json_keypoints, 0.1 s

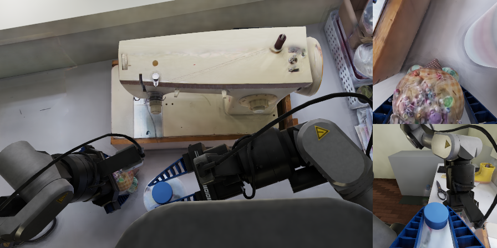R 194 49 223, -27 93 -26, 96 28 1, 37. L 252 158 29, 15 -31 -94, -90 -43 0, 87. Camera 136 4 900, 26 -1 -97, -4 -100 0
{"right": {"points": [225.8, -62.6, 254.4, 166.4, 40.8, 223.2, 221.0, 56.7, 223.5]}, "left": {"points": [234.0, 195.5, 142.1, 202.9, 134.9, 29.6, 300.1, 180.9, 29.3]}}

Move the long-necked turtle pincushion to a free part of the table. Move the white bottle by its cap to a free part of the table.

{"right": {"points": [225.9, -62.7, 254.4, 184.2, 45.9, 223.3, 203.4, 51.4, 223.4]}, "left": {"points": [235.1, 195.5, 142.1, 220.6, 142.9, 29.6, 284.2, 173.0, 29.3]}}
